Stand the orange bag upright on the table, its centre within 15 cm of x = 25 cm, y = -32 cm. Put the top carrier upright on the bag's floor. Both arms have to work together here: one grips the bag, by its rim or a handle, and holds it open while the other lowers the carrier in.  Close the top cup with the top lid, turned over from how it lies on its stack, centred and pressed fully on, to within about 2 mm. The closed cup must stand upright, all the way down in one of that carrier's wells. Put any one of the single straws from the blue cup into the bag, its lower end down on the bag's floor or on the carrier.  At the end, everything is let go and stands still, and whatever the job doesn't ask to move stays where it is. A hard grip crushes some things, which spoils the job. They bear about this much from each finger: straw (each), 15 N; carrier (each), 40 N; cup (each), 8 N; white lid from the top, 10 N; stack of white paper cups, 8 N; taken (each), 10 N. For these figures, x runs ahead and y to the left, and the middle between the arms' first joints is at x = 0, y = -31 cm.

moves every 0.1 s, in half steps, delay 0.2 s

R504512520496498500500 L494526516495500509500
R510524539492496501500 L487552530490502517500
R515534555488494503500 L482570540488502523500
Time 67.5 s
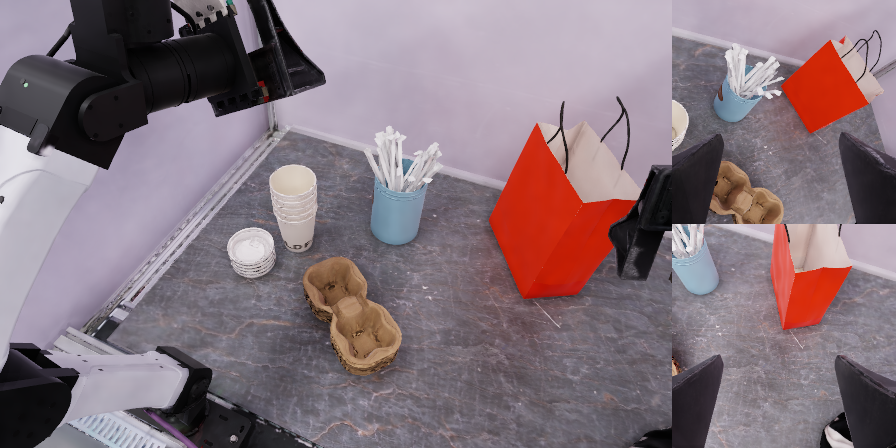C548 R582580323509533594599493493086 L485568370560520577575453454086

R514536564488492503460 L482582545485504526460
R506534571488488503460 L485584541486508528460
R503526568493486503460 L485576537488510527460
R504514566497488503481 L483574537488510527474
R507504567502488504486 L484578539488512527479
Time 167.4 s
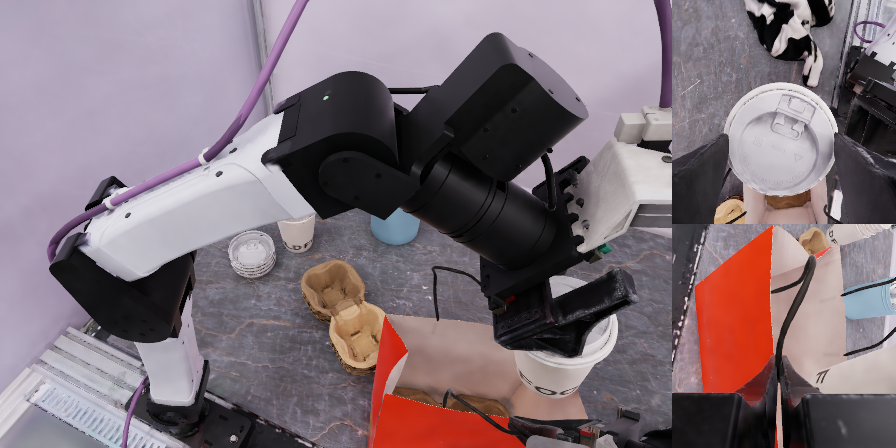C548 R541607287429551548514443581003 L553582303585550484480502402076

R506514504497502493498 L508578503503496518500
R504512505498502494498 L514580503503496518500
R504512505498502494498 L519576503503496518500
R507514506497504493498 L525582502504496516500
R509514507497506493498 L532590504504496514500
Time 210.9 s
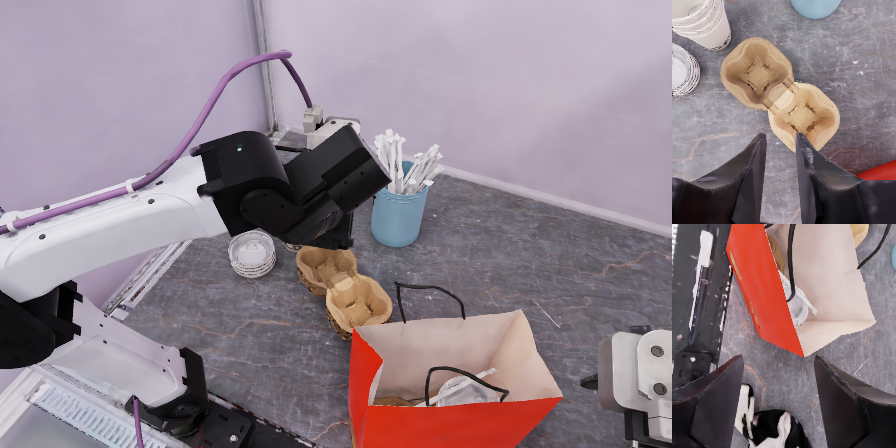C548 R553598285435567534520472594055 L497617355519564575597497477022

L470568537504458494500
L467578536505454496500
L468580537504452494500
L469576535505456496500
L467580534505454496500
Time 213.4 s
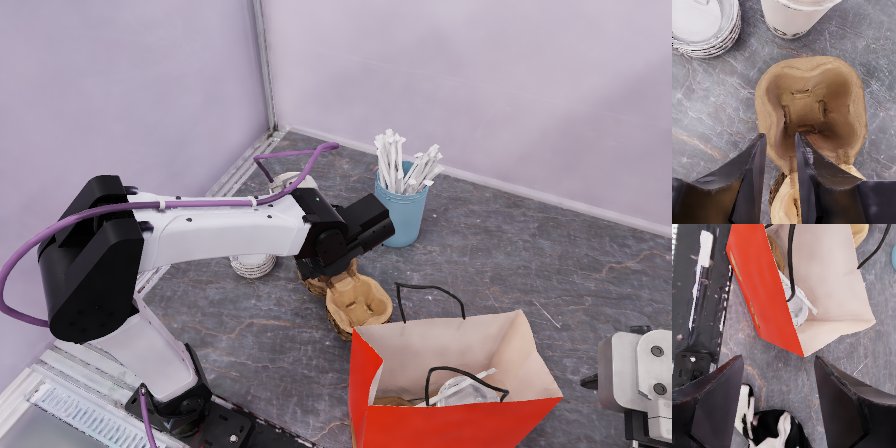C548 R553598285435567534520472594055 L487653367475565572591490541022

L493498503
L496500500
hold
hold
hold
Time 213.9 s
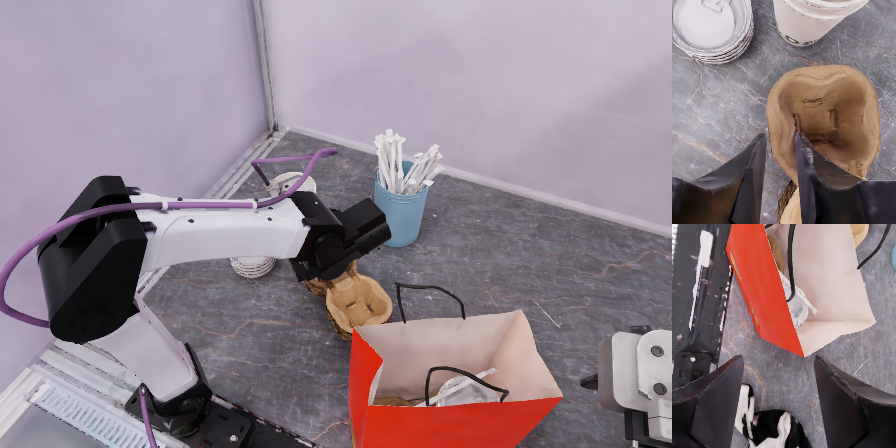C548 R553598285435567534520472594055 L484654368471563572590492543022

hold
L491516508498498501500
L483528516498496501500
L479536522500494500500
L489528520
L503524516
L508520514
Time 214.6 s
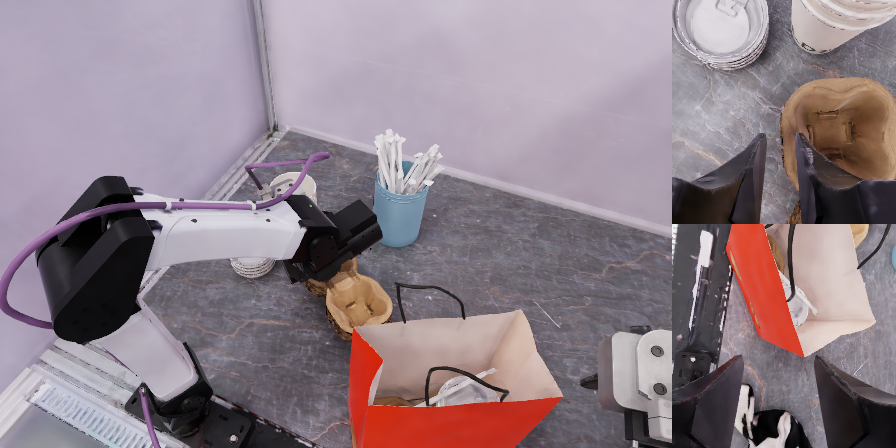C548 R553598285435567534520472594055 L480658369467563570588493547022

L508522514500502496500
L508516509
L508516509
L509516507
L509520505
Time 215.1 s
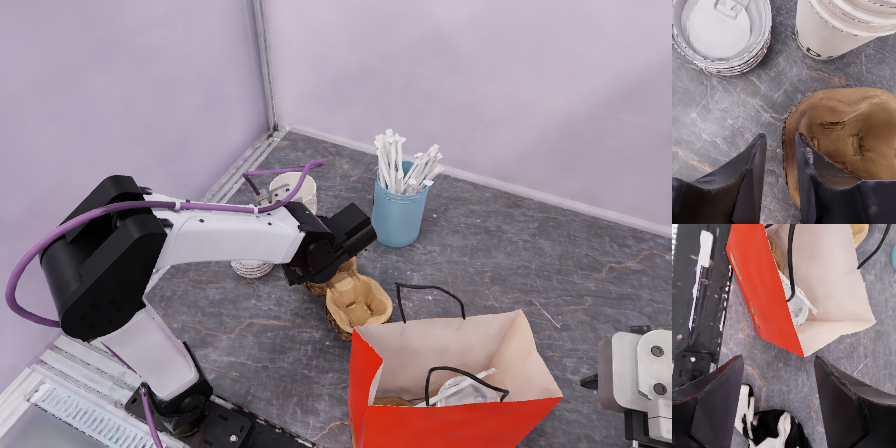C548 R553598285435567534520472594055 L479661371467563571588492548022

L509522505
L509516505
L508510503
L508506503497504499478
L507506501497504499478
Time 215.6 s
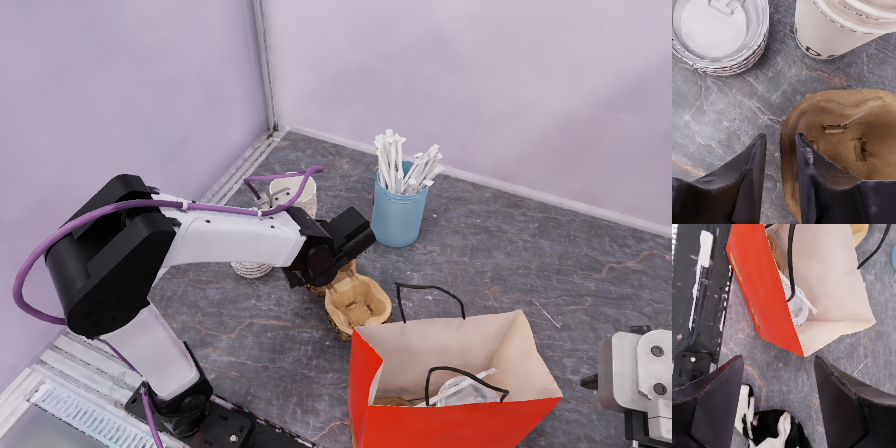C548 R553598285435567534520472594055 L479664371467562571587492548022

L506506499496504500486
L506506499496504500493
L506506499496502500493
L506506499497502499493
L506504498
